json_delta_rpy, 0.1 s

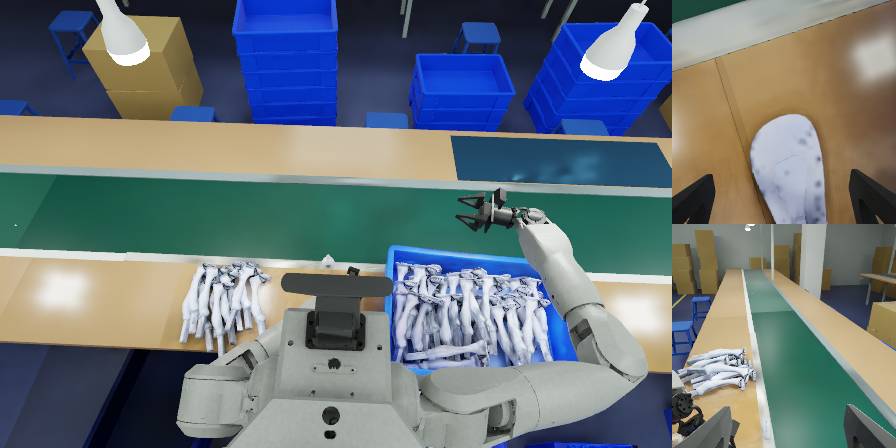R 595 -369 504, 21 98 -1, 98 -21 0, 61. L 508 -43 37, 53 -18 -82, -34 -94 -1, 75. Camera -98 -6 1460, 54 2 -84, 4 -100 0

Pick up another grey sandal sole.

{"right": {"grip": 0.69}, "left": {"position": {"x": 3.7, "y": -0.8, "z": -5.0}, "grip": 0.84}}
